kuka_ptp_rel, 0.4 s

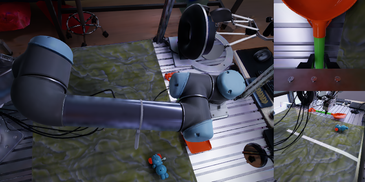R joints -13 -38 42 -92 -80 77, 827 -19 21, 0 18 -98, -100 0 0, 18. Camera 489 -274 819, 16 43 -89, 97 -21 7

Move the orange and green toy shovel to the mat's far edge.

PTP_REL {A1 -0.01, A2 -0.01, A3 -0.24, A4 0.24, A5 -0.05, A6 -0.01}
GRIP(57.8)
